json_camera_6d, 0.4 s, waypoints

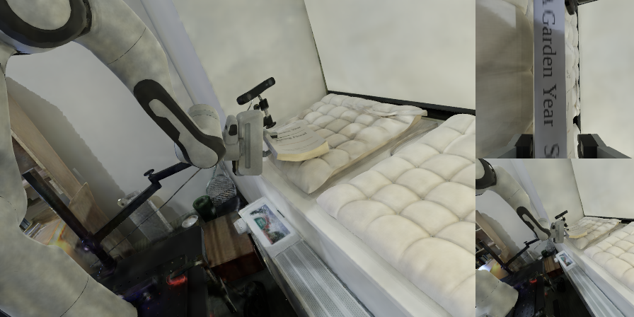R 107 -48 769, 99 -8 14, -2 -91 -41, 33. Camera 445, -39 -81 -43
{"arm": {"position": [0.107, -0.048, 0.769], "rotation": [-0.158, -0.404, 0.901, -0.021, -0.911, -0.412], "gripper": 0.033}}

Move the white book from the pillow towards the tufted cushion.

{"arm": {"position": [0.107, -0.046, 0.768], "rotation": [-0.152, -0.405, 0.902, -0.019, -0.911, -0.412], "gripper": 0.033}}
